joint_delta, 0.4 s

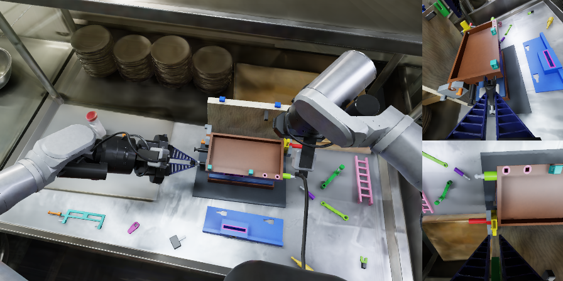R joints -118 -45 84 -69 78 -83 -41, 511 -72 218, 21 1 -98, -6 100 -1, 16. L joints -67 91 -77 -97 -7 -43 39, 424 169 153, 26 -87 -42, -90 -6 -44, 13. Camera 95 54 851, 50 10 -86, 19 -98 0

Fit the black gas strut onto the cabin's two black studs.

R500500500500500500500499 L507484499520502495510487
